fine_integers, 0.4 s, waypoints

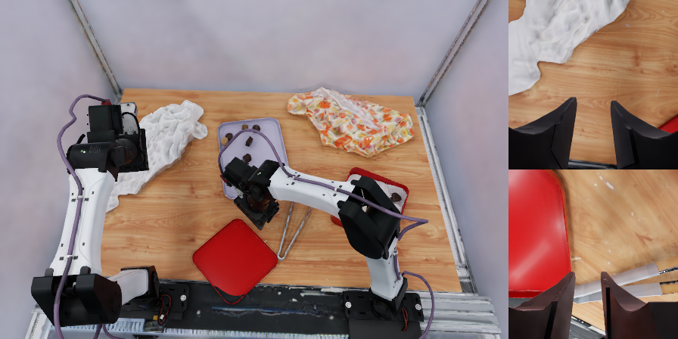R 207 14 64, 11 13 -99, 72 -69 -1, 26. L 288 335 239, 63 7 -77, 12 -99 0, 32. Camera -168 14 976, 51 3 -86, 4 -100 -1
20709,1441,6405,-28090,-12034,-2283,2574,28785,33478,23949,-29155,-1695,-10462,3174

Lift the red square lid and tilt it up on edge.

19130,3212,5287,-28413,-11893,-1376,2580,28796,33473,23951,-29151,-1680,-10463,3100
